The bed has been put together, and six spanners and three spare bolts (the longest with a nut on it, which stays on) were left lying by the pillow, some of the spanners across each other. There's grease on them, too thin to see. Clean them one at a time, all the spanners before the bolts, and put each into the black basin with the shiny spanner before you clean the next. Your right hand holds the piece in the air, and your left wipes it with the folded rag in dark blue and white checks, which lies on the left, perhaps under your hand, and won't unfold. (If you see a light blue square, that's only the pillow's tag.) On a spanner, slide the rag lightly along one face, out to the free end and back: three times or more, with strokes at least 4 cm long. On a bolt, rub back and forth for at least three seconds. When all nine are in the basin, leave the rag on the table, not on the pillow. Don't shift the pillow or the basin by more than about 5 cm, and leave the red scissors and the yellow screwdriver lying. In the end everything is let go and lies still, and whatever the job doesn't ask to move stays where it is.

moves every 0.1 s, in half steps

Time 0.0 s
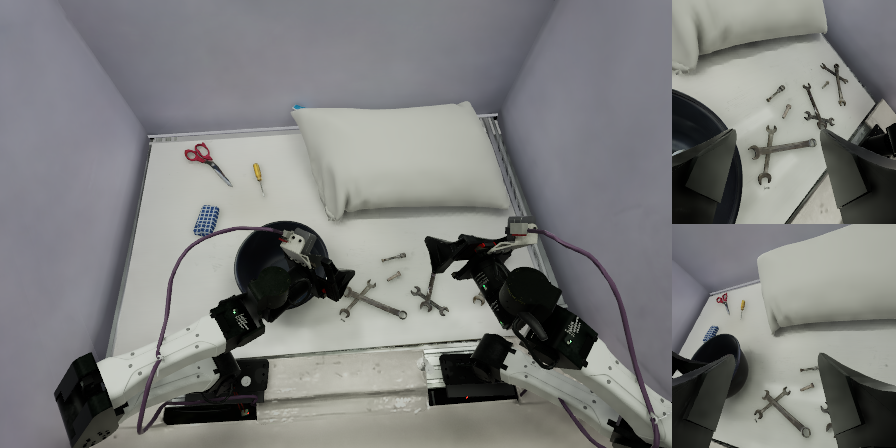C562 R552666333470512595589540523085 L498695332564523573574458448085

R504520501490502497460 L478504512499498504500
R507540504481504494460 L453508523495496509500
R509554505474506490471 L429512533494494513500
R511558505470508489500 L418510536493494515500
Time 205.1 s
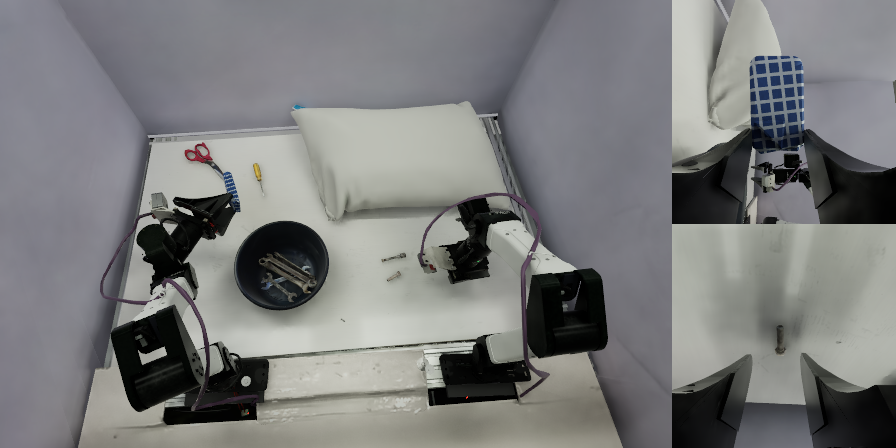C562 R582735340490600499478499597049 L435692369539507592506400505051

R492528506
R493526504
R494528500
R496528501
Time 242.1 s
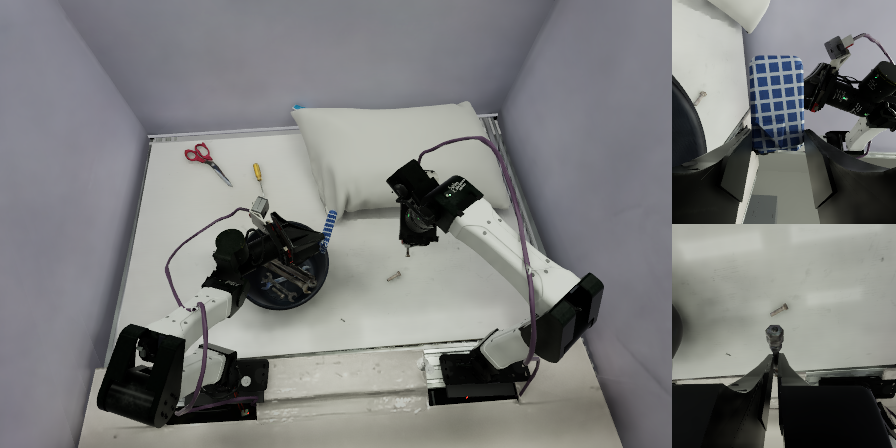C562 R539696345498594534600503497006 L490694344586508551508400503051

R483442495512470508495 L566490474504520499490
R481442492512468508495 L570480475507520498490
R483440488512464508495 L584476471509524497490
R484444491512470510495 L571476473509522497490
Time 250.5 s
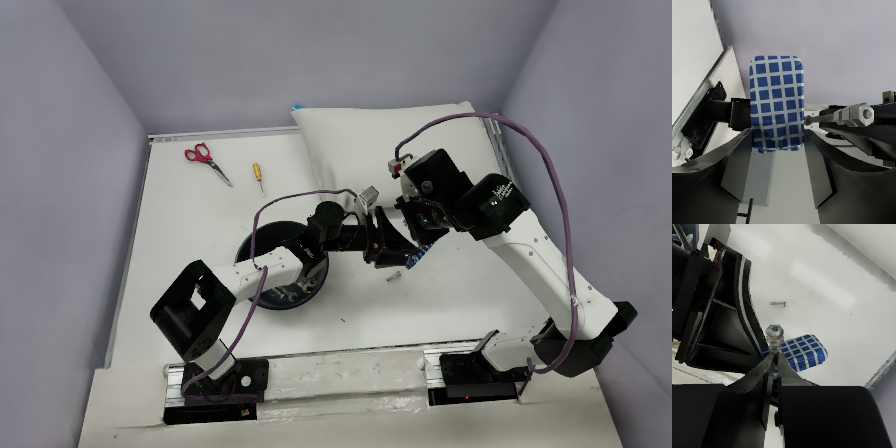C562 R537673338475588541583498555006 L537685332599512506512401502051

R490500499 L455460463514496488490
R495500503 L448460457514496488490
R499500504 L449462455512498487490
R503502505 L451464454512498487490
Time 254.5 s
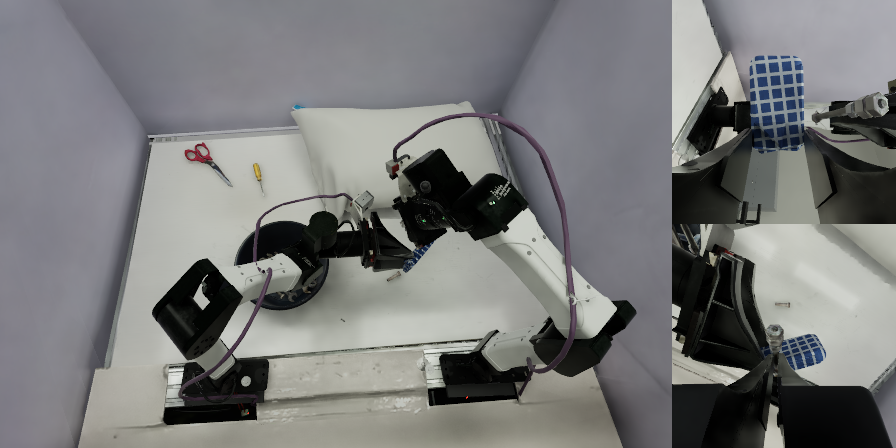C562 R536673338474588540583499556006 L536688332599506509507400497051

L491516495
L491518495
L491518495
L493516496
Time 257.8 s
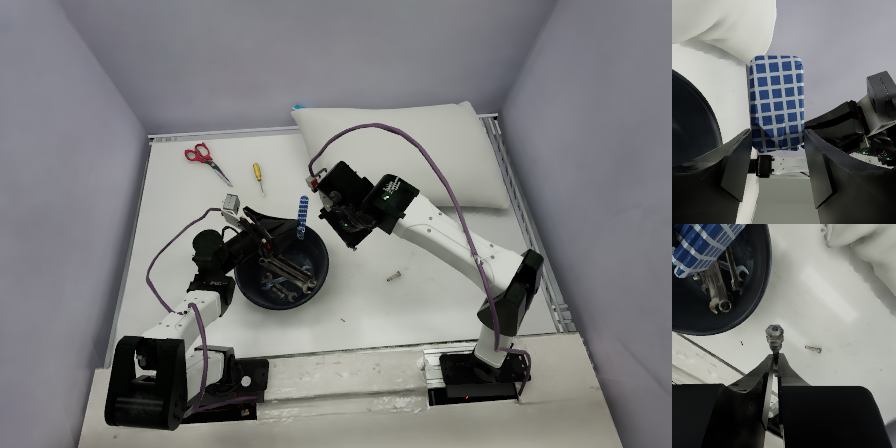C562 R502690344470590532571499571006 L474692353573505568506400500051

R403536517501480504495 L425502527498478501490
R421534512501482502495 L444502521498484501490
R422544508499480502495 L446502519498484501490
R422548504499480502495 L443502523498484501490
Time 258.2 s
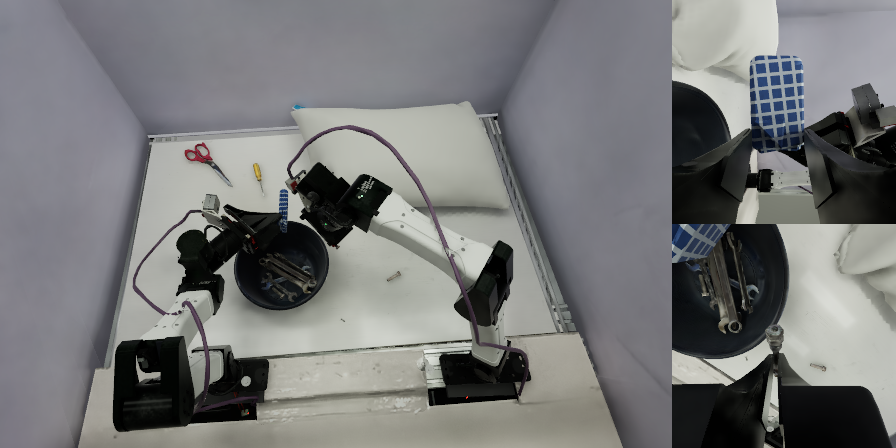C562 R492695347468590531567498574006 L463692357565505576506400501051

R407548510499476504495 L424502531498478501490
R421542505499480504495 L444502527498484501490
R430556502498480501495 L444496527500484500490
R438566498498478501495 L440488532502484501490
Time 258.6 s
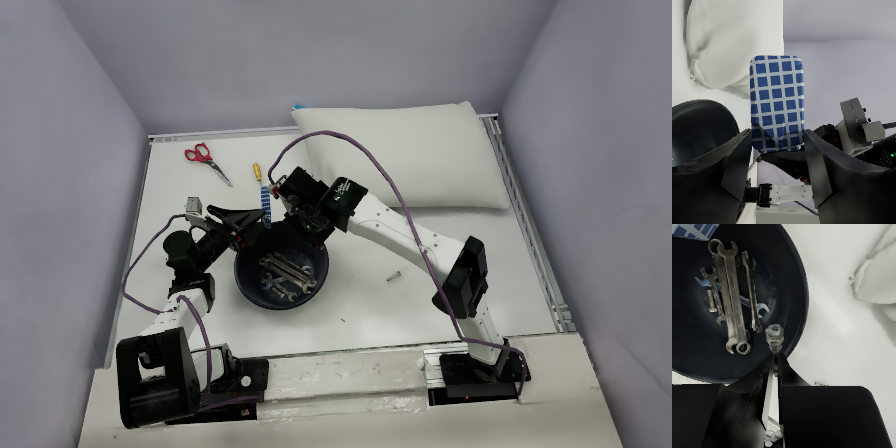C562 R483702349467590528562498578006 L453695360556507582506400505051

R429574501499476504495 L421484541504478501490
R437562500499480504495 L442478535506482502490
R444570498499484504495 L446472534508484502490
R451568498500486506495 L448470532509484505490
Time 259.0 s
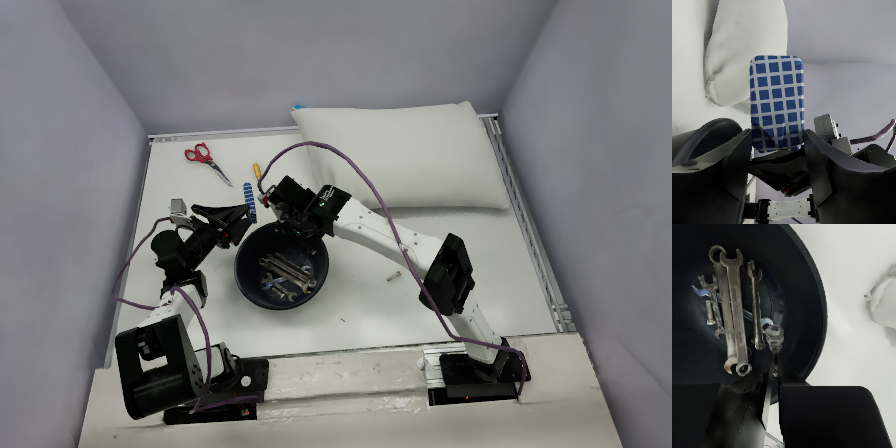C562 R477711350466590526558498581006 L444696364548509587505400507051

R454570499502488507495 L438470538507482504490
R466566494499490504495 L453472532507486504490
R474572490498490499495 L475474522507492504490
R476568489498490501495 L489476515508496502490
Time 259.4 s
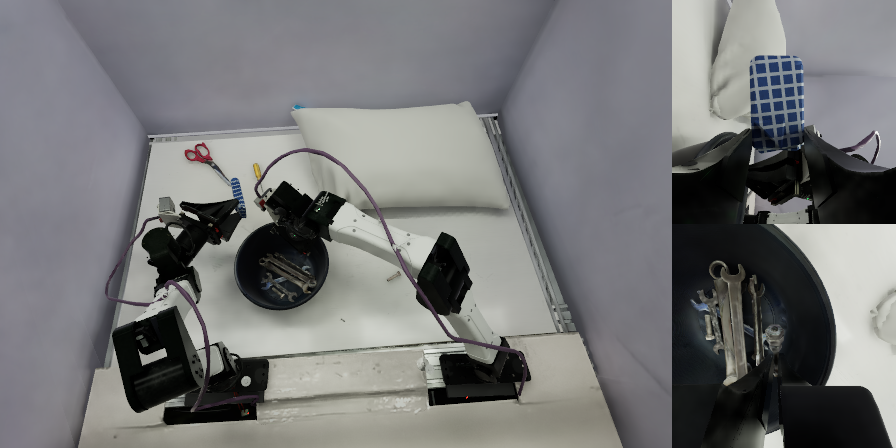C562 R474716351464589527558498582006 L438695367543508590505400507051

R481568488498492501495 L492476514508496502490
R483566487496492499495 L492478514508496502490
R483556487496492499495 L492478512506496502490
R481552486496492501495 L492480512504496501490
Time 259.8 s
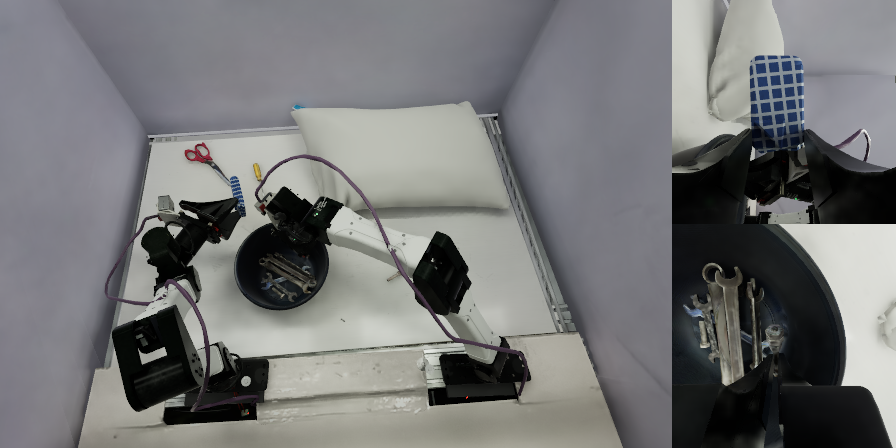C562 R473721352463589528557498582006 L438694367543507590506400505051

R486552485496492499495 L493484508
R489556482496492499495 L496492505
R489556482494492498495
R489554482494492498495
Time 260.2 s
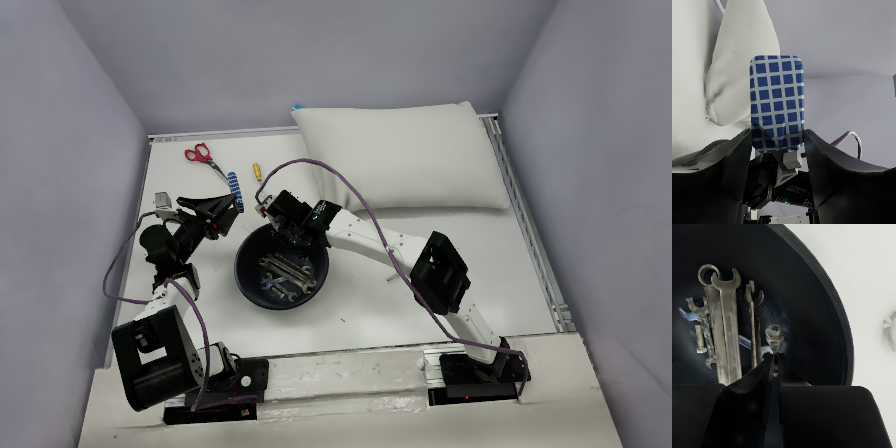C562 R473724352463589528557498582006 L437692368542506591506400503051

R489544482496492499514
R491540483496492499512
R493538481494492498510
R493534481495492496500
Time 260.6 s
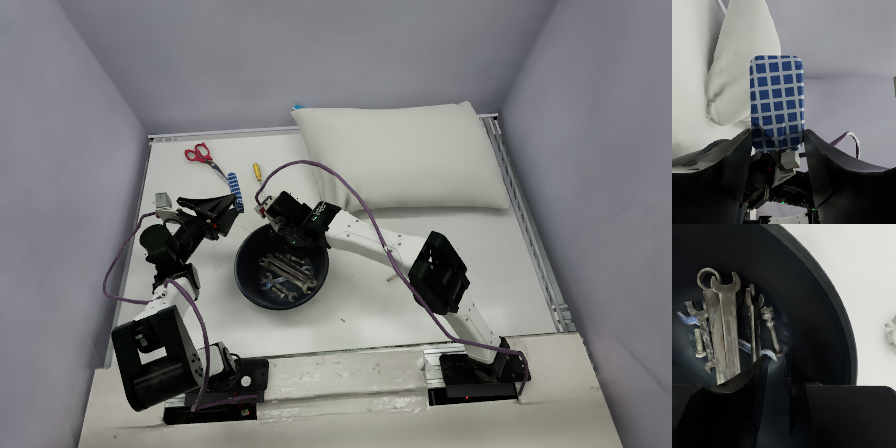C562 R472725352463588528557498582017 L437693368542506591506400504051

R494534479495492496500
R495534482495492496500
R495534482495492496500
R500528487495494496500
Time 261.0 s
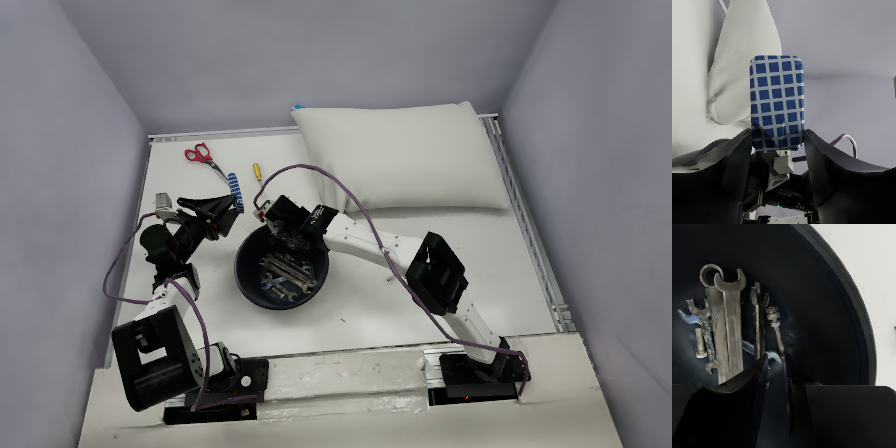C562 R471728350463589526555499583017 L437693368542507591506400505051

R500516494
hold
R499496502
R499494502
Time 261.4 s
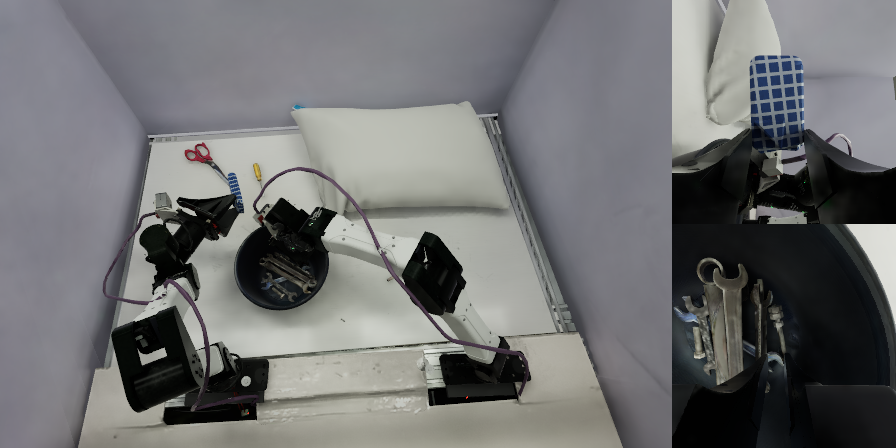C562 R471730349463590524554499584017 L437693368542506591506400504051

R501494502
R501496502
R502496501
R500496500
R500496500
R500496500
R500496500
R507466498
R513438498
R525400495501490496529
R530362492501480496529
R546342487502468494520
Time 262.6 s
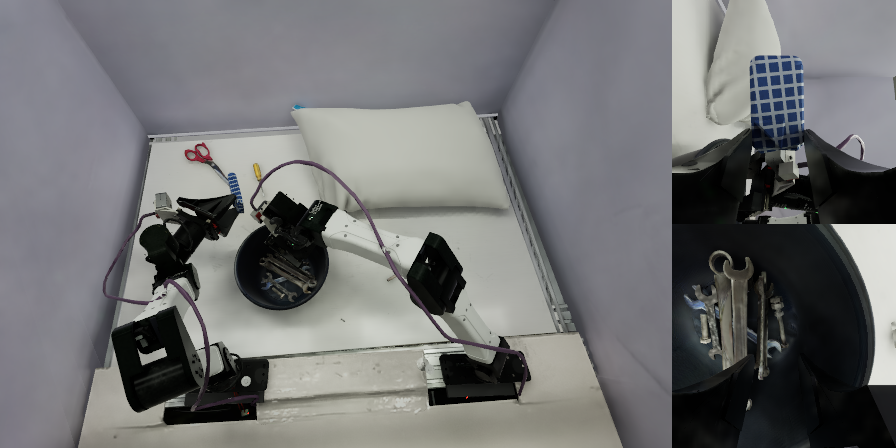C562 R472724349465591523551499586045 L437693368542506591506400504051

R571348478502460488500
R600384472499456483500
R614416470498456480500
R605442471497462482500
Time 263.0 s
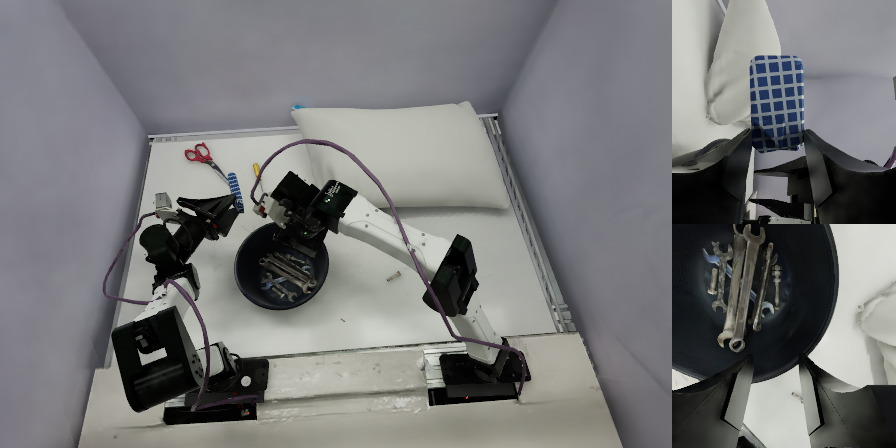C562 R482705346465592517532495595045 L437693368542506591506400504051

R605464469497462482500
R604480467497462482500
R597490469496464484500
R598490473498464487500
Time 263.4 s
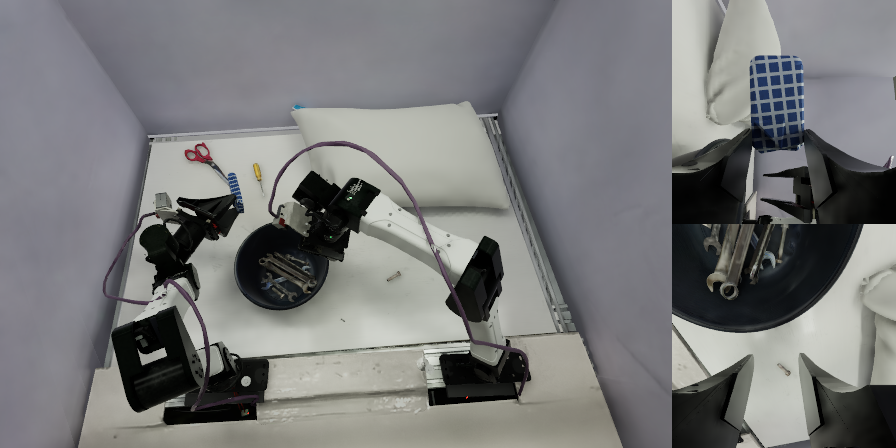C562 R496704342471595510515494599045 L437693368542506591506400504051

R597492477498462487500
R590496477497464489500
R590502479497464489500
R591512482497462489500
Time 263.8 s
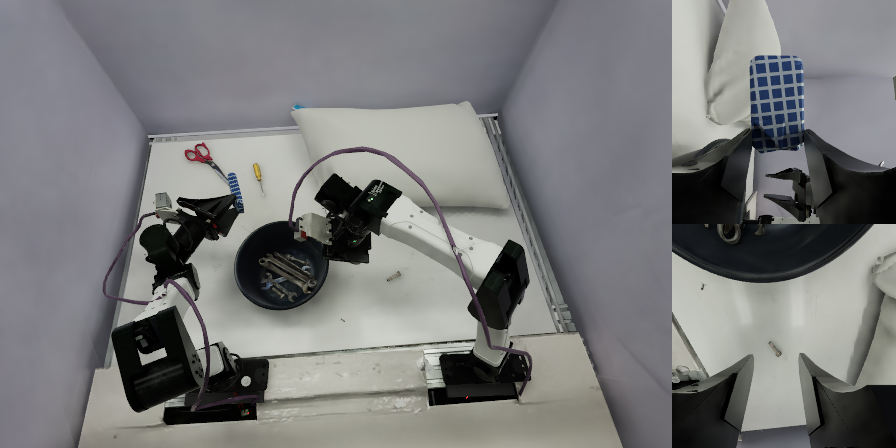C562 R509705340475597505498494600045 L437693368542506591506400504051

R587514482497464489500
R583524487499462489500
R580530491499462489500
R571532492498464491500
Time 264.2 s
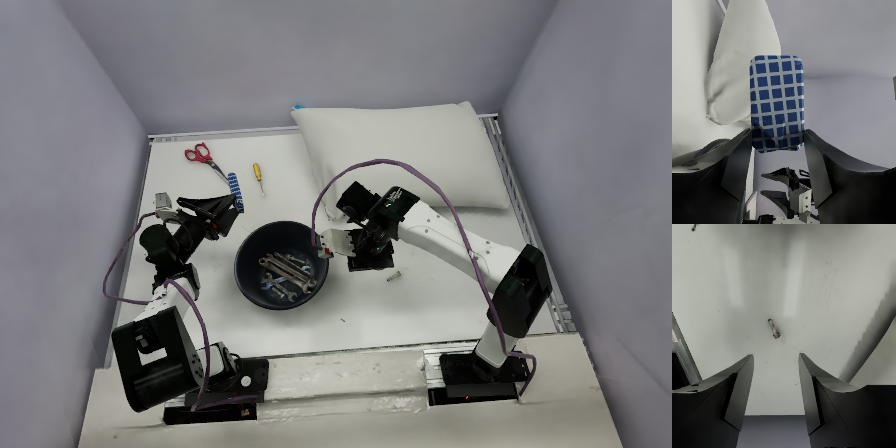C562 R521709338481598501483496598045 L437693368542506591506400504051

R565538499498464491500
R556540502500464494500
R550542500500466494500
R537530501501472496500
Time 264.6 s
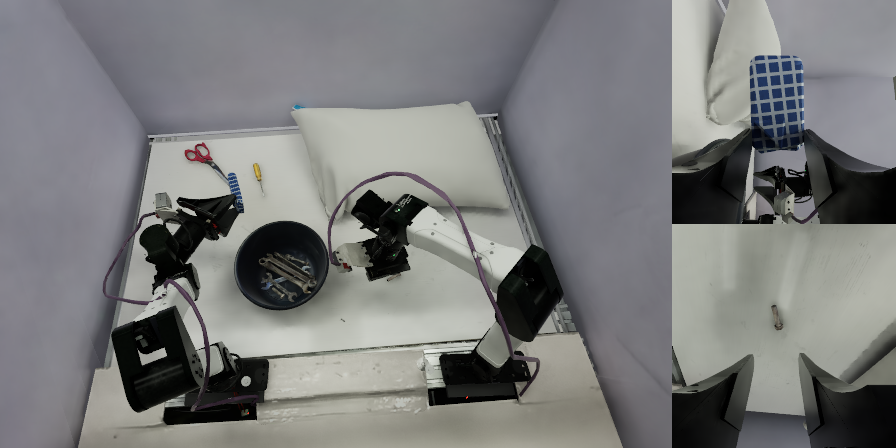C562 R531718337488599496466500594045 L437693368542506591506400504051

R526524504501476496500
R518520503503480497500
R518520501501484496500
R519520499501488496500
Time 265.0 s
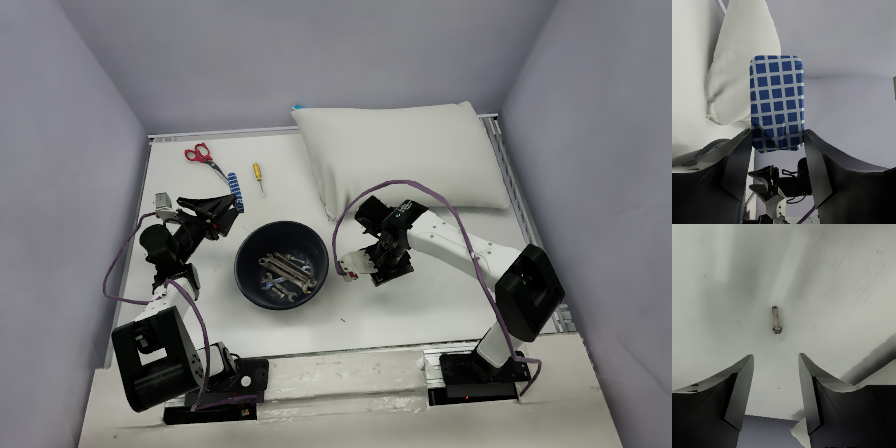C562 R533723337489599495456499590045 L437693368542506591506400504051

R518516501501490496500
R518514501501492496500
R518512501500492494500
R518514501500494494500
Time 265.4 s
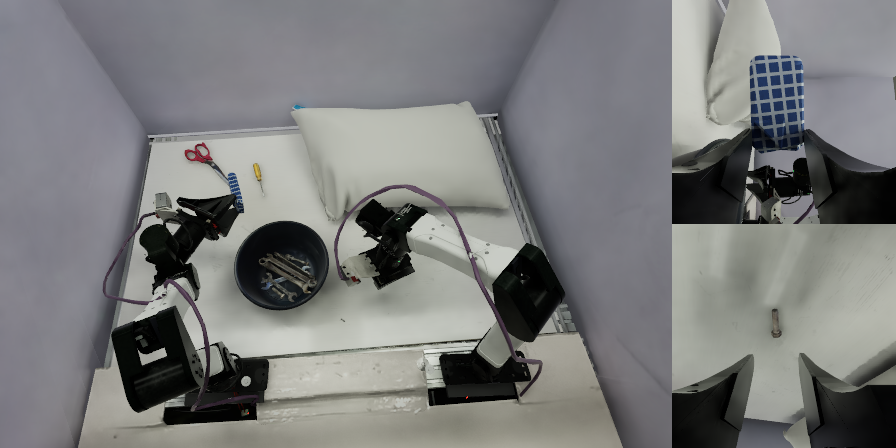C562 R533725337489599496452499588045 L437693368542506591506400504051

R519512499500494494500
R520510498498498493500
R518506497497498495500
R515502498
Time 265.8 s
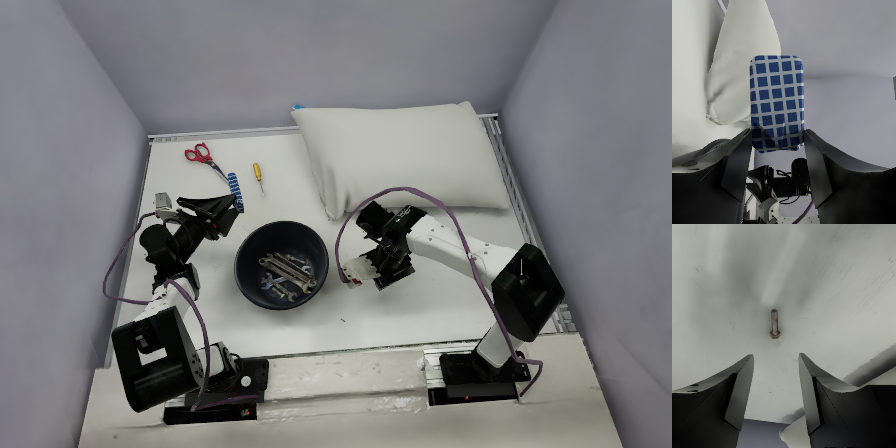C562 R534726338490599496450498586045 L437692368542506591506400504051

R516502496497502495500
R518502497495502494500
R516502494495502494500
R512502495
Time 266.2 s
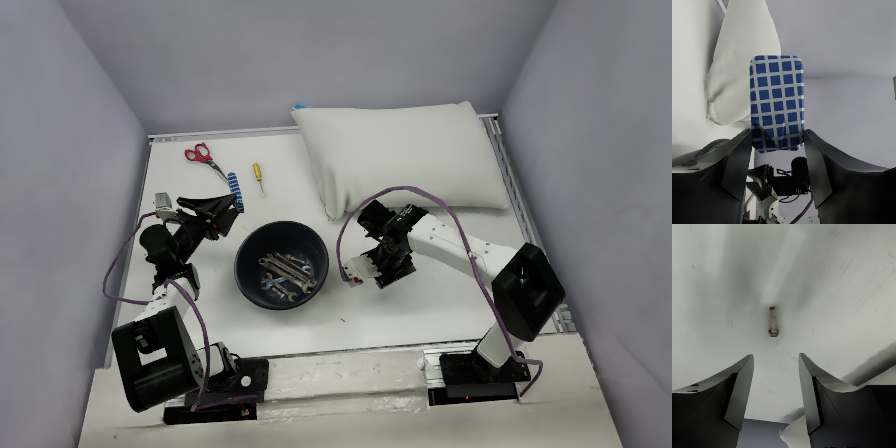C562 R534726338490599496450498587045 L437692368542506591506400504051

R508500494
R506502493
R504502495
hold
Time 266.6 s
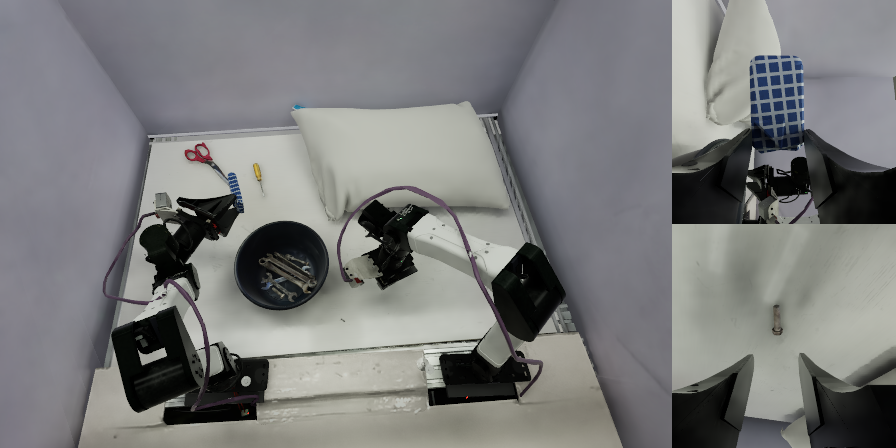C562 R535726338491600495450500587045 L437692368542506591506400504051

hold
hold
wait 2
R494518498
R489536495
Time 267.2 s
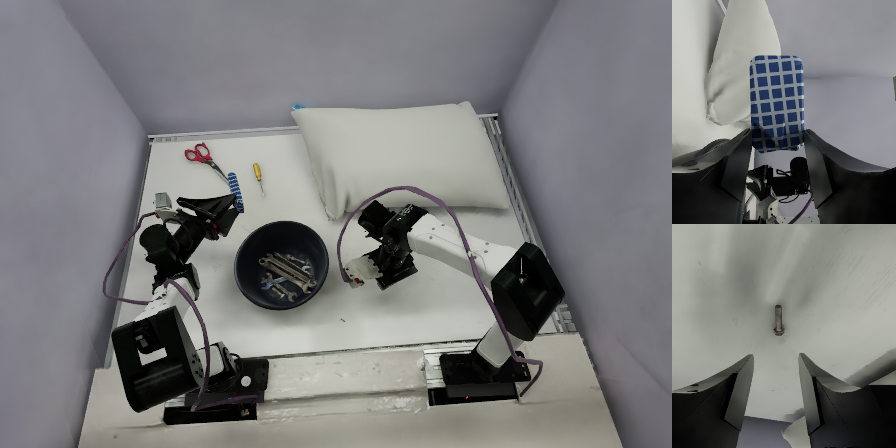C562 R536727337492600494450501587045 L437692368542506591506400504051

R487550494
R486552498
R482544503505498504500
R481534507507500506500
